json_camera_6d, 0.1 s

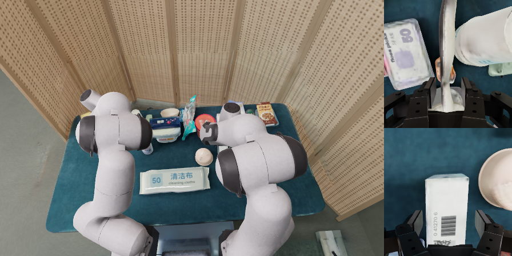R 168 90 1194, 0 54 84, -100 2 -1, 63. L -388 -13 1274, 29 41 86, 96 -16 -24, 32. Camera 1136, 0 -54 -84
{"right": {"position": [0.168, 0.090, 1.194], "rotation": [0.019, 0.841, -0.540, -1.000, 0.018, -0.007], "gripper": 0.063}, "left": {"position": [-0.388, -0.013, 1.274], "rotation": [-0.040, -0.896, 0.442, 0.957, -0.162, -0.242], "gripper": 0.032}}

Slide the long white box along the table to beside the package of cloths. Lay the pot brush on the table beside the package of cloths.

{"right": {"position": [0.170, 0.094, 1.214], "rotation": [0.019, 0.843, -0.538, -1.000, 0.017, -0.008], "gripper": 0.063}, "left": {"position": [-0.387, -0.012, 1.285], "rotation": [-0.036, -0.900, 0.435, 0.957, -0.157, -0.244], "gripper": 0.032}}
